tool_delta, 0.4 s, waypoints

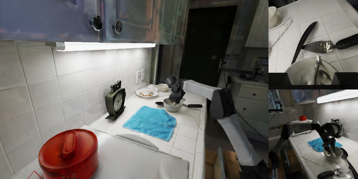R 316 428 891, 36 62 69, 75 24 -61, 28. Camera 679, 1 34 94, 100 -3 0

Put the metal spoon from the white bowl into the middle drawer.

R506507526492504509501
